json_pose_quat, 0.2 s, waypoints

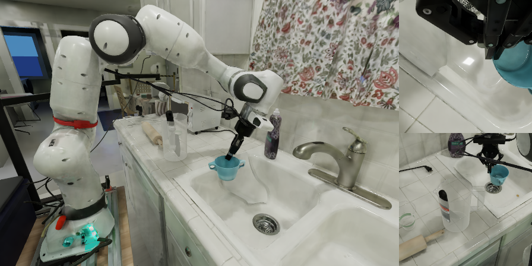R 520 -84 289, -36 17 -92, -67 -74 12, 5. Camera 123 -612 658, 41 83 -38, 89 -45 0
{"arm": {"position": [0.520, -0.084, 0.289], "rotation": [0.014, -0.910, 0.363, 0.202], "gripper": 0.005}}

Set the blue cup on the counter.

{"arm": {"position": [0.532, -0.038, 0.303], "rotation": [0.045, -0.877, 0.429, 0.211], "gripper": 0.000}}
